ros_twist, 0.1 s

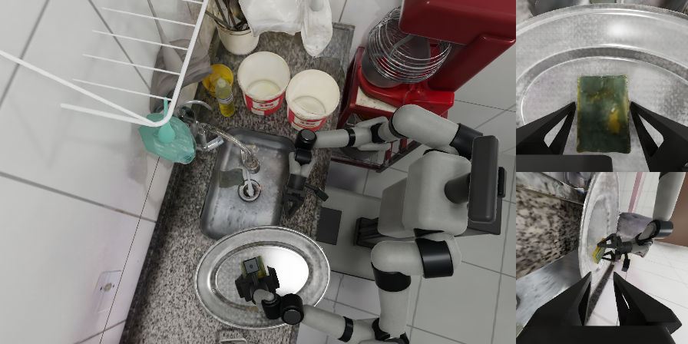R 347 97 114, 4 92 -39, -10 39 92, 34. L 411 310 26, 24 -44 -86, -87 -50 1, 89. Camera 401 246 1197, 7 -24 -97, -97 -22 -1

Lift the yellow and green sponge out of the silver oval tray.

right_twist: {linear: {x: -0.033, y: 0.023, z: -0.141}, angular: {x: 0.19, y: 0.41, z: 0.22}}
right_gripper: {position: 0.033}
left_twist: {linear: {x: -0.003, y: 0.008, z: 0.076}, angular: {x: 0.00, y: 0.00, z: 0.00}}
left_gripper: {position: 0.090}
